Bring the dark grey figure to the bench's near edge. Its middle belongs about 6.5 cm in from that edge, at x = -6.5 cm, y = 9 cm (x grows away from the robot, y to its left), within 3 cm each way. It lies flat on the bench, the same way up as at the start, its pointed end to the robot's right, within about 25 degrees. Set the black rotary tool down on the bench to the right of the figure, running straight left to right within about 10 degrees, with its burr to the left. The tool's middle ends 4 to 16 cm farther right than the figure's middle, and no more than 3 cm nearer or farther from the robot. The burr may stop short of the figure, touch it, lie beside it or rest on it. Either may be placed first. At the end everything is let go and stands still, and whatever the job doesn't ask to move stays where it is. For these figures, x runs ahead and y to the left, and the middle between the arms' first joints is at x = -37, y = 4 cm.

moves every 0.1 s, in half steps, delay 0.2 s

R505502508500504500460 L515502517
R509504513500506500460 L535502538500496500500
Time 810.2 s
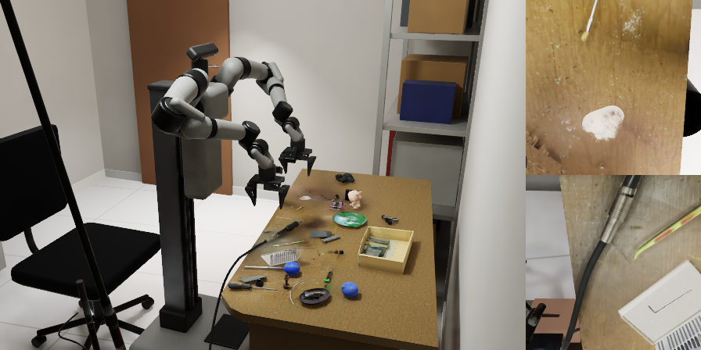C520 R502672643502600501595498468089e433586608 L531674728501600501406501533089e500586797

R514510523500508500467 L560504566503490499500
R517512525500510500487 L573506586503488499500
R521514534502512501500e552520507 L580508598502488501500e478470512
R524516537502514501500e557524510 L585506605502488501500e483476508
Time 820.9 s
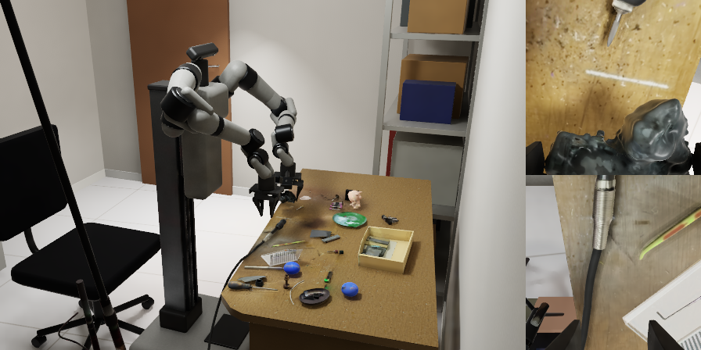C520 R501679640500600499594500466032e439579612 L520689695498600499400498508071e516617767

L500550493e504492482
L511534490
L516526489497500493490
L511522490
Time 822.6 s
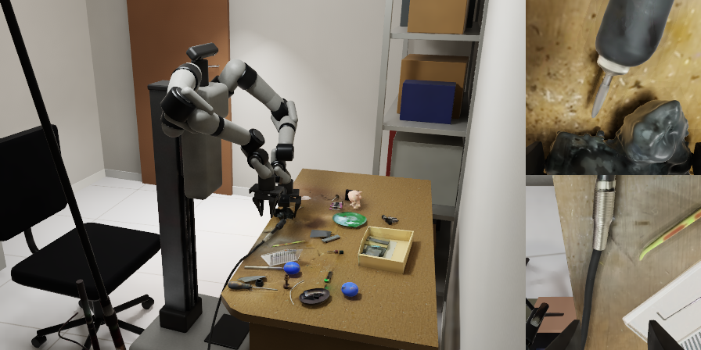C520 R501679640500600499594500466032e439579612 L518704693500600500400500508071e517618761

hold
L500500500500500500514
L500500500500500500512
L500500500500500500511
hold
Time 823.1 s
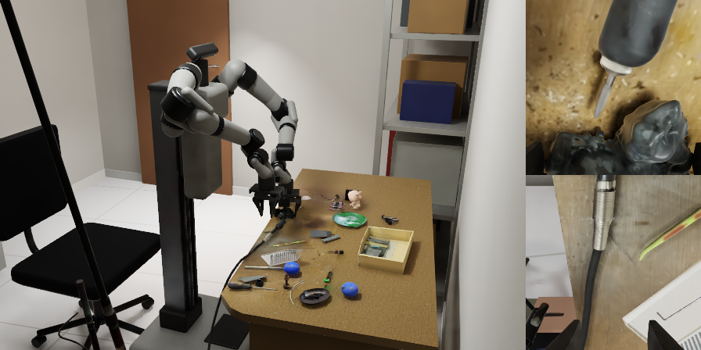C520 R501679640500600499594500466032e439579612 L518704693500600500400500508080e517618761

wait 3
L500492500
L500482500
L499464502
L499448497
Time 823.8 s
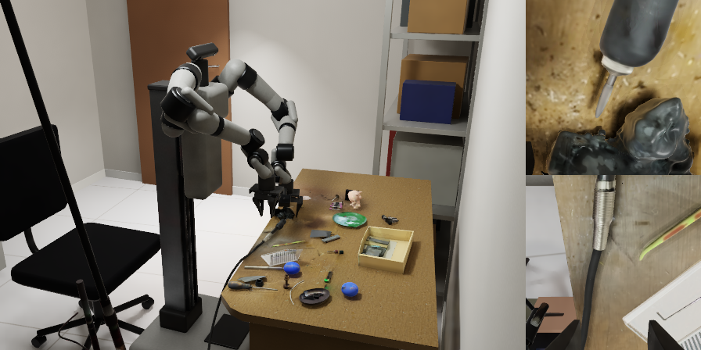C520 R501679640500600499594500466032e439579612 L518703693500600500400500508082e517617761

L502432501e512454503
L501422503e512442503
L506420501
L500430504
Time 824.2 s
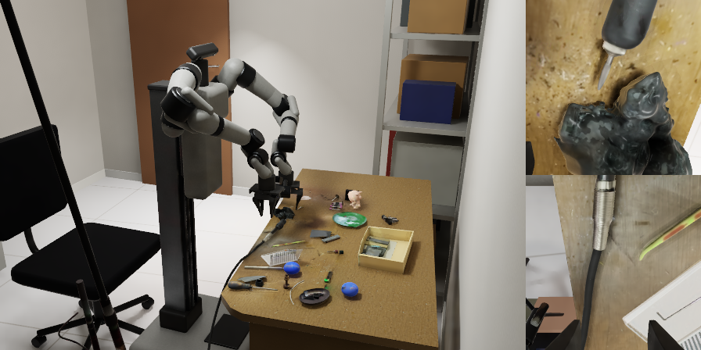C520 R501679640500600499594500466032e439579612 L518693692499600499400499508082e518613762

L501460506
L500484504e504476498
L497496505e502482497
L501498503
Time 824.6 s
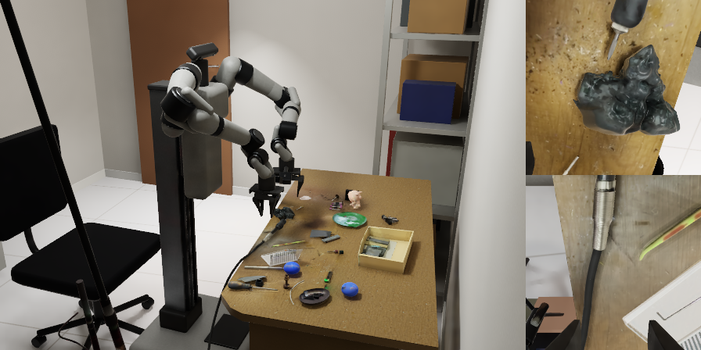C520 R501679640500600499594500466032e439579612 L519682692500600499400500509082e519606763

hold
hold
hold
hold
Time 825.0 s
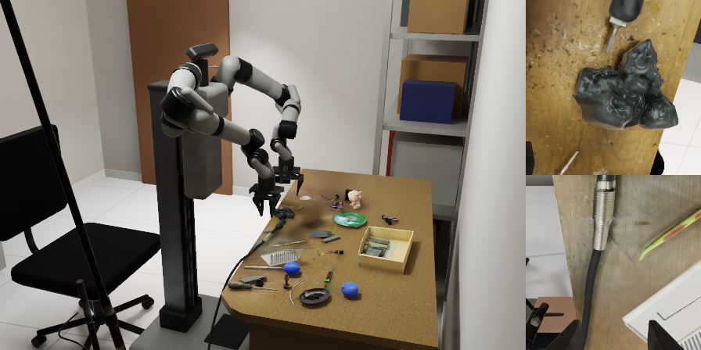C520 R501679640500600499594500466032e439579612 L519682693500600500400500509082e520604762

hold
hold
hold
hold
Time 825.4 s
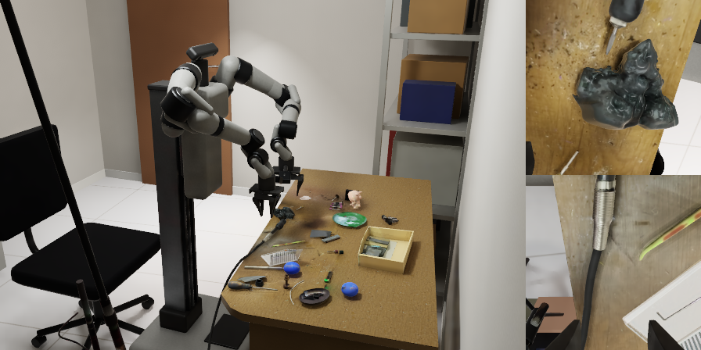C520 R501679640500600499594500466032e439579612 L519682693500600500400500509082e520604762

hold
hold
hold
hold
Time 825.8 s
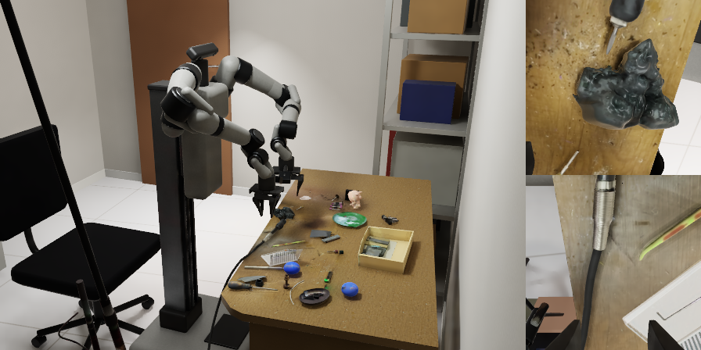C520 R501679640500600499594500466032e439579612 L519682693500600500400500509082e520604762

hold
hold
hold
hold
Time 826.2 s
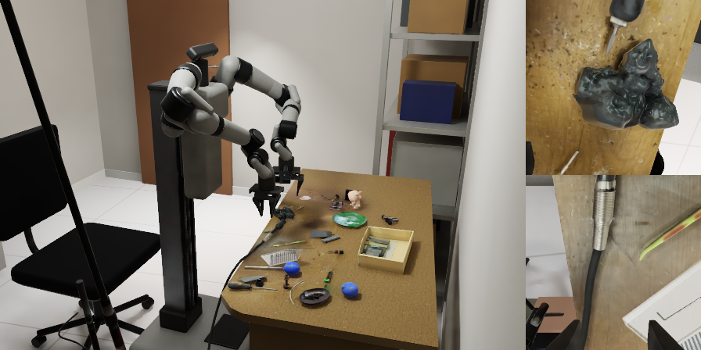C520 R501679640500600499594500466032e439579612 L519682693500600500400500509082e520604762

done
